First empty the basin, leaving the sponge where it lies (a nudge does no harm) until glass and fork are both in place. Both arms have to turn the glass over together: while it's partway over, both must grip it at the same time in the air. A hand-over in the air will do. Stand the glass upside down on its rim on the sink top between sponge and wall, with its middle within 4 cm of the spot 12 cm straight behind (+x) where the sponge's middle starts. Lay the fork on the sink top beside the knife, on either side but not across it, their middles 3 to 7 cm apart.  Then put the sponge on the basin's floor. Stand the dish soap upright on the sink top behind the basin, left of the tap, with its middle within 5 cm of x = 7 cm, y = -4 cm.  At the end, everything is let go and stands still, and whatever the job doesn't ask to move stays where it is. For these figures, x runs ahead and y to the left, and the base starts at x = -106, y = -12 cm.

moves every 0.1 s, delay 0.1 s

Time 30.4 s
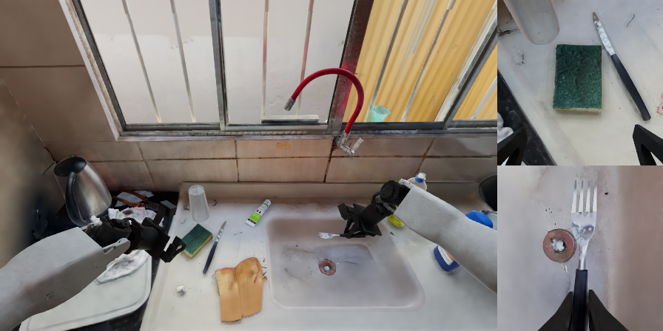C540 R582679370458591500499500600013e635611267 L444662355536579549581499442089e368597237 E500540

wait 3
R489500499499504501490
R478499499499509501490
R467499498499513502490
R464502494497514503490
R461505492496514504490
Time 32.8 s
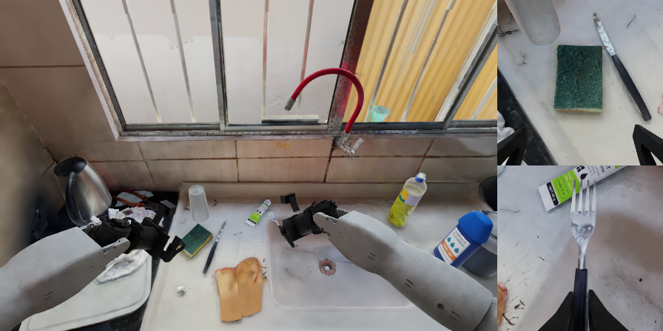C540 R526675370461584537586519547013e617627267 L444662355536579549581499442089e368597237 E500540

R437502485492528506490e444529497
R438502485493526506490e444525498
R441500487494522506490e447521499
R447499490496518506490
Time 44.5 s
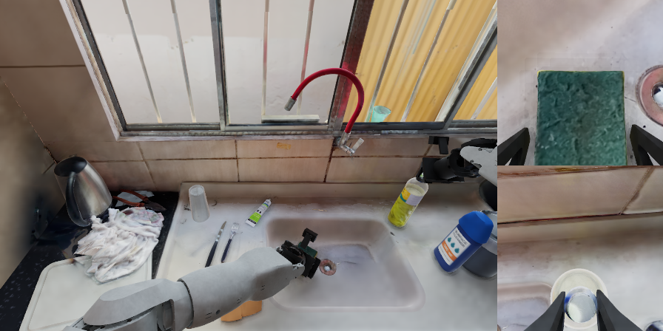C540 R639635395505583556600500491026e660569261 L549708367537579549579501439086e444628282 E500540

R500503499500500500475 L500503497
R500503499499500500475 L499503497
R500503499 L500502497
R501502499 L498490496
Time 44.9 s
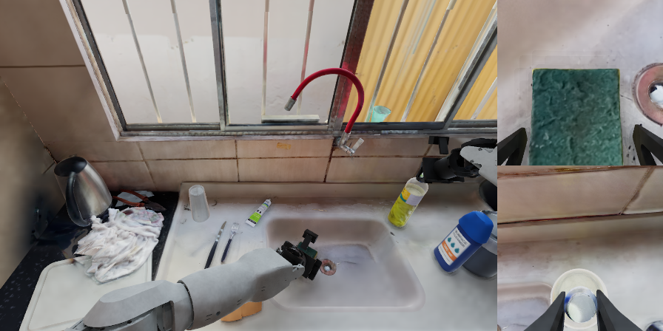C540 R639635395505583556600501491026e660569261 L549709366537579549579501438089e444628282 E500540

R500502499 L496478495
R500496499 L496466495
R500489499 L490465497
R500486499 L488469500
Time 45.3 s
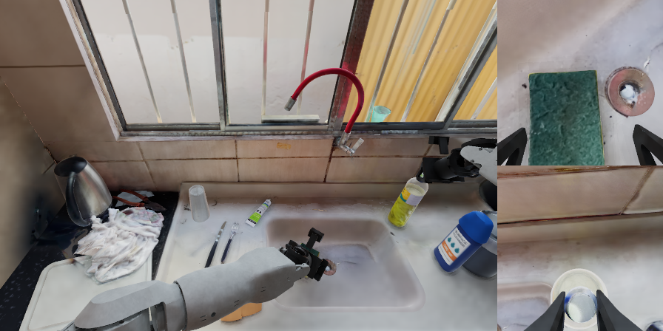C540 R639635395505583555600500491026e660569261 L551698361539579548578499438089e440628281 E500540

R498478501 L488465498e481497497
R498470503 L489458493e479497496
R499471506503500500490 L486459489
R501476509505501500490 L482468486
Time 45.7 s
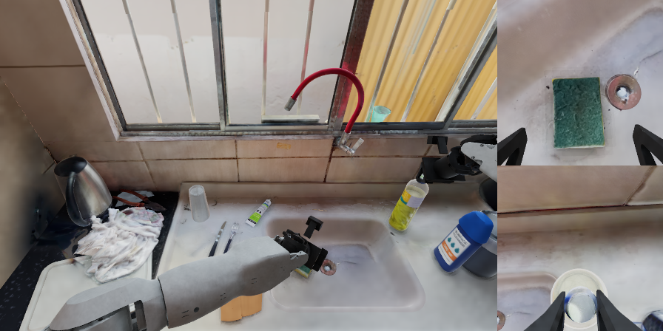C540 R637633393504585552600500492026e660568261 L548683361539578549579500438089e433626281 E500540

R501483508504501500490 L485486492
R500487505 L482490491501499500500
R500487505 L477485487e472491496
R500488505 L474482480501499499500e466488493
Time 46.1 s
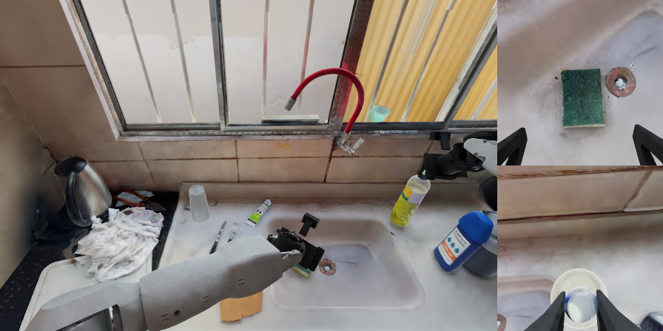C540 R637631393505585553600500492026e661568261 L542675354539578548579499438089e423624278 E500540

R500488505 L467485485503498500500
R500491504 L465489486503497500500
R500496502 L466493483
L478499487
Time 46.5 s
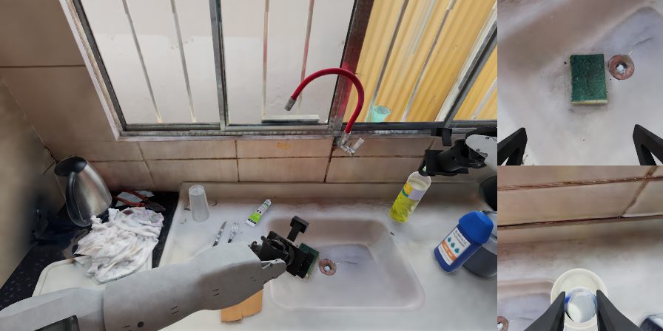C540 R637628395504584555600500491026e661567261 L531669348539576552580500440089e413621275 E500540

L481499490501499500500
L481497491502498499500
L484496488
L486499491e485493494
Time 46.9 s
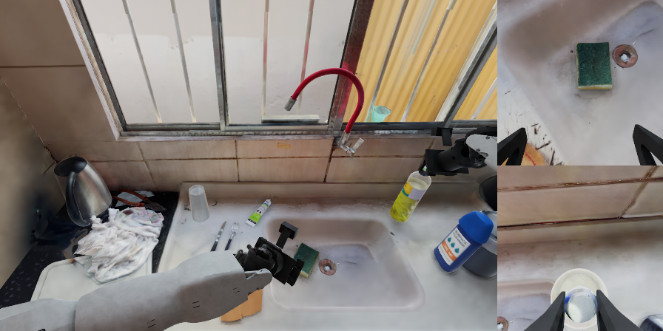C540 R637628395504583555600500491026e661567261 L525668342540575552580499440089e404619270 E500540

L485500495
L487498497
L491496497501499500500
L492497497
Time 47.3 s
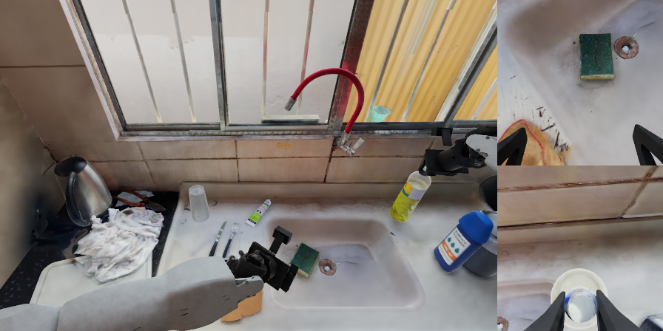C540 R637628395504583555600500491026e661567261 L520668340539575553581500441089e400618267 E500540

L492498497
L492499496501499500500
L492499496
L494500498
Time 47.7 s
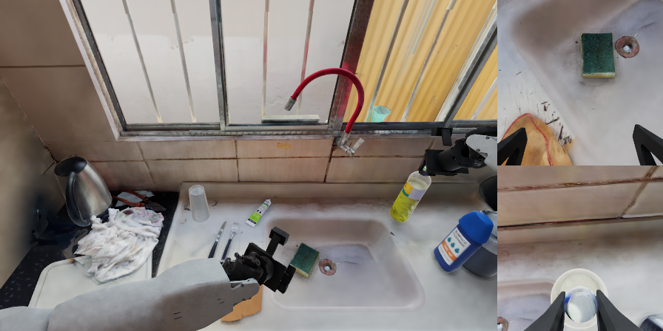C540 R637628395504583555600500491026e661567261 L518667338539575554581500442089e398617266 E500540

L496500500
L498500501
hold
L498500501
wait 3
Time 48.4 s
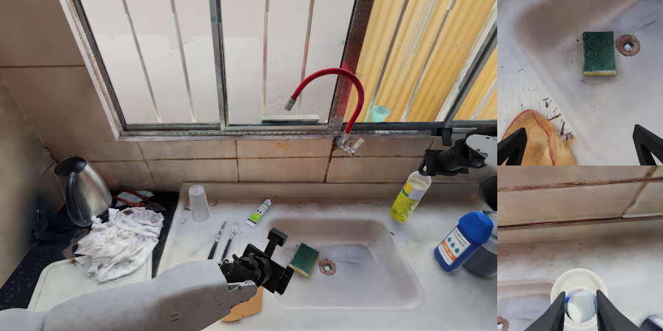C540 R637628395504583555600500491026e661567261 L517667338538575554581500442089e397617266 E500540

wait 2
R488500499500498500490
R477500499500496500490
R466500499500494501490
R462500499500494501490
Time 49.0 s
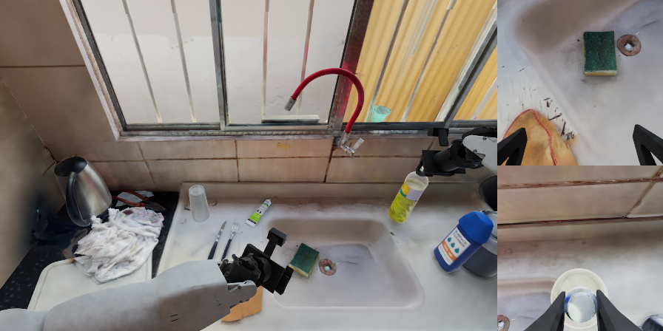C540 R632628394503583555600500495026e660567261 L517667338538575554581500442089e397617266 E500540

R461500499500494500490
R457500499500493500490
R458501499500493501490
R460500499500493501490
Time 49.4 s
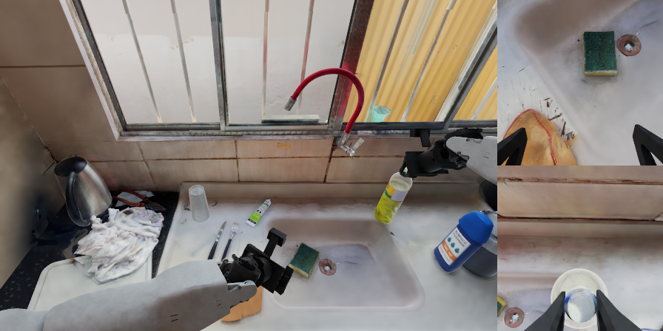C540 R617628393498583555600500503026e659568264 L517667338538575554581500442089e397617266 E500540

R462500500500494500490
R461500501499494500490
R459500502499494500490
R458499502500493500490
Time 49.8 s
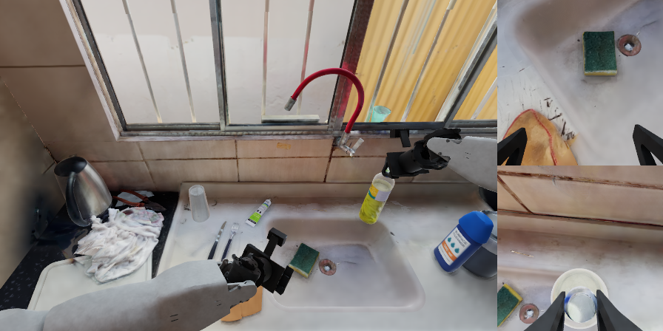C540 R604629393494584554599500510026e656569268 L517667338538575554581500442089e397617266 E500540

R458498502500493501490
R460498503500494500490
R461498505500495500490
R459498505500495500490
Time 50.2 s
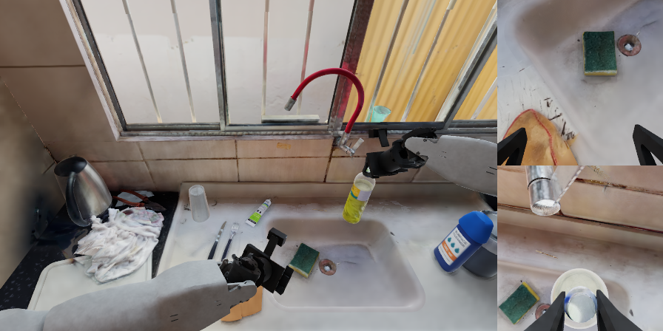C540 R591629394491584554599500517026e652570273 L517667338538575554581500442089e397617266 E500540

R458498506500494501490
R459498507500494500490
R461498509500495500490
R462497510500496500490
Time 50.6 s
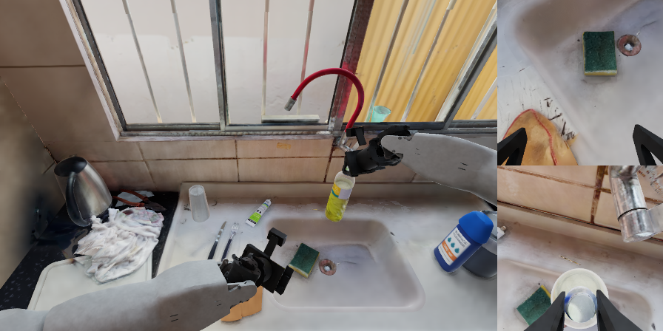C540 R574629396486584553597501525026e645571281 L517667338538575554581500442089e397617266 E500540

R462498511500496500490
R461498511500496500490
R461497512500496500490e477495522
R461497511500495500490e476495522
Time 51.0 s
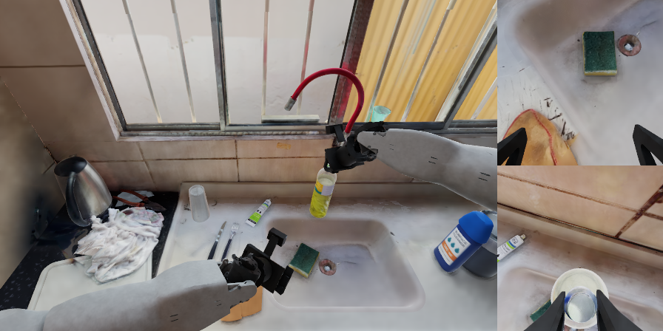C540 R562629400484584552596500529025e638572288 L517667338538575554581500442089e397617266 E500540

R461494513501496500490
R461494514501496500490
R461496513500496500490
R461497512500496500490
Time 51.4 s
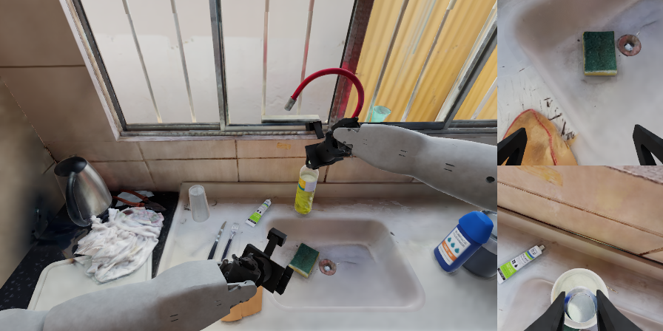C540 R548629405482584552594500533025e629571295 L517667338538575554581500442089e397617266 E500540

R465504511500496501490
R470511509500497500490
R484517505
R494519501
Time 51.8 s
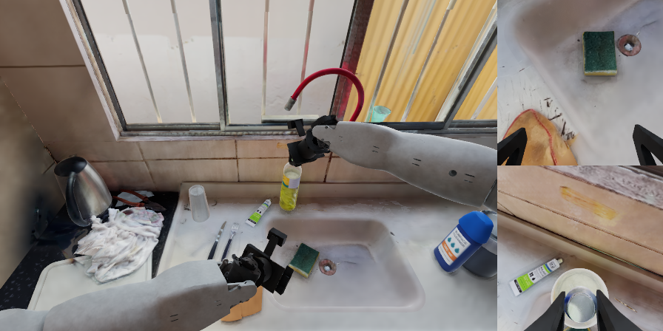C540 R535632409479583551593500538025e620573301 L517667338538575554581500442089e397617266 E500540

R498517499
R500514500
R502509501
R502509499
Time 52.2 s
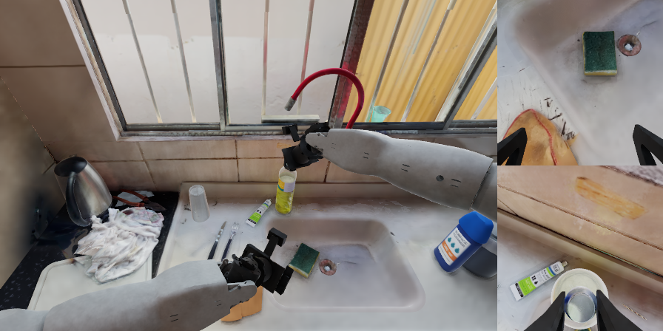C540 R533635409478583551592501538025e617575302 L517667338538575554581500442089e397617266 E500540

R503507498499500499530
R503507498499500499530
R502507498499500499525
R500507498499500500506
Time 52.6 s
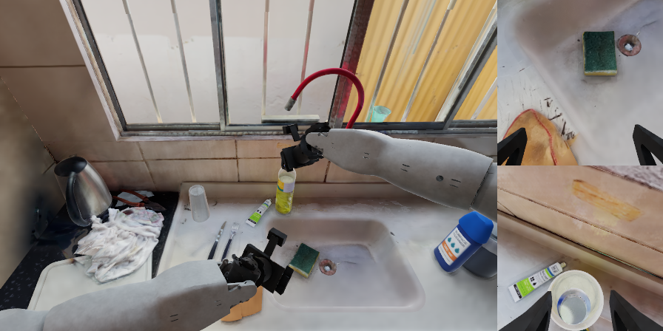C540 R534635410478583552592501538051e617575302 L517667338538575554581500442089e397617266 E500540

R500505498
R500504498
R500502499
R502494493
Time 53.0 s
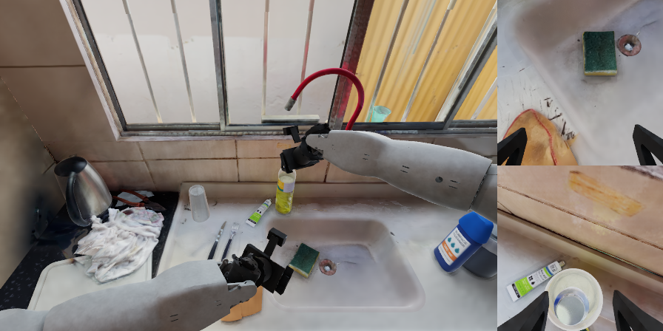C540 R534636409478583552593501538054e618575301 L517667338538575554581500442089e397617266 E500540

R505487486
R507481481
R512476481
R513474481
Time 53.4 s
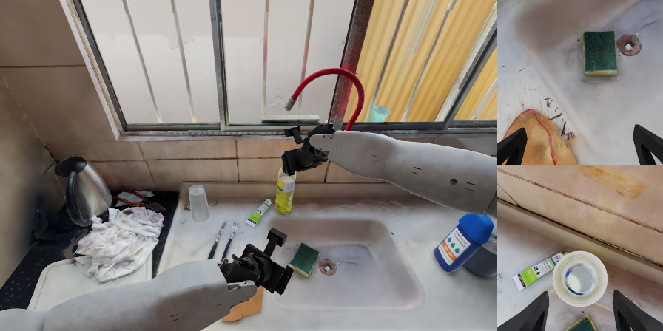C540 R536631402478583551593501538054e623573298 L517667338538575554581500442089e397617266 E500540

R511474480
R509478482
R508481483
R505488491e510489495
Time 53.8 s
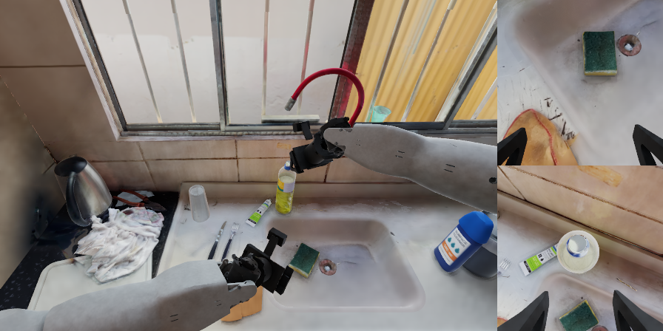C540 R539623395478583551593501538054e630570295 L517667338538575554581500442089e397617266 E500540

R503494497e504492499
R502496501
R499497501
hold
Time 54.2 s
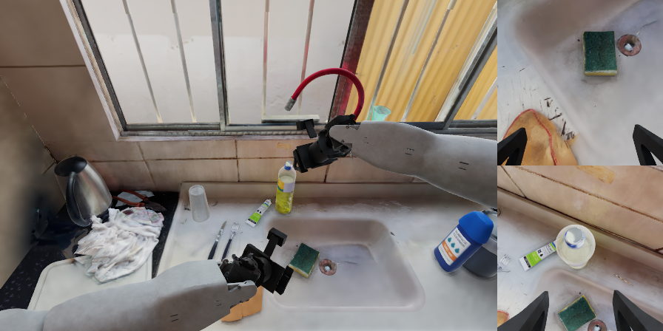C540 R541622394479583551593500538054e632568294 L517667338538575554581500442089e397617266 E500540

R499498500
hold
hold
hold
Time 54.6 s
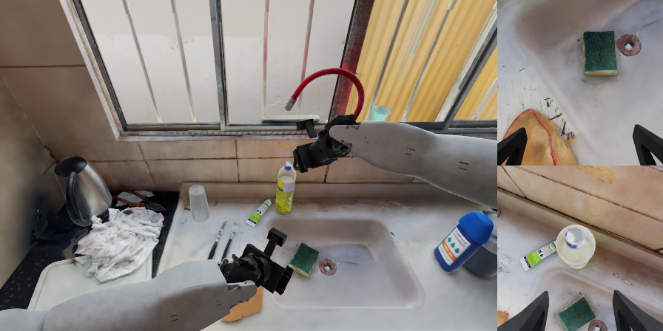C540 R540622394479583551593500538054e632568294 L517667338538575554581500442089e397617266 E500540

hold
hold
hold
hold
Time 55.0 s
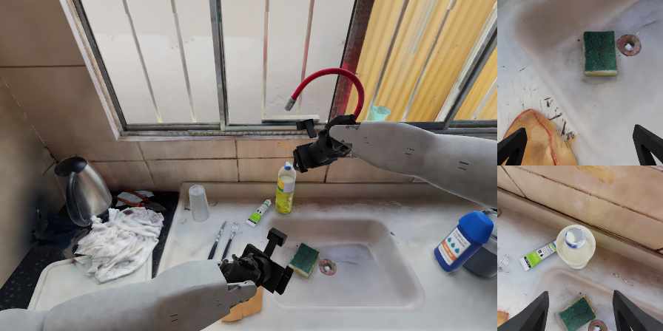C540 R540622394479583551593500538054e632568294 L517667338538575554581500442089e397617266 E500540

hold
hold
hold
hold
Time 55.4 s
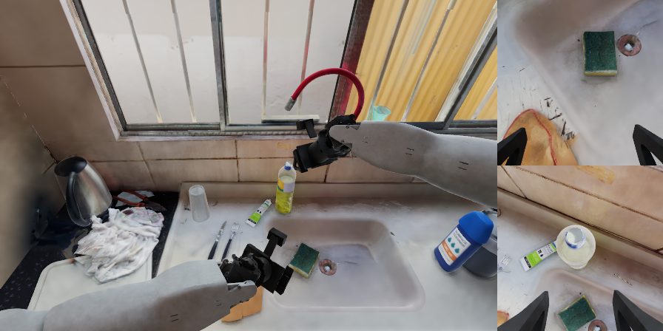C540 R540622394479583551593500538054e632568294 L517667338538575554581500442089e397617266 E500540

done
